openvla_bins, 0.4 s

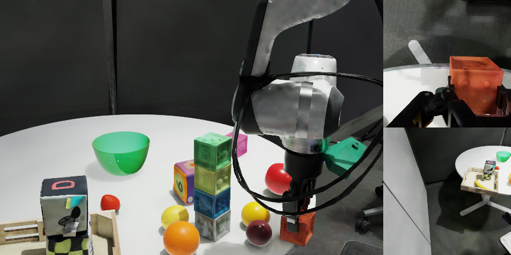R 217 193 984, 0 93 36, -52 31 -80, 49. Camera 568, 0 -93 -36

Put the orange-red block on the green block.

127 89 113 129 128 128 26
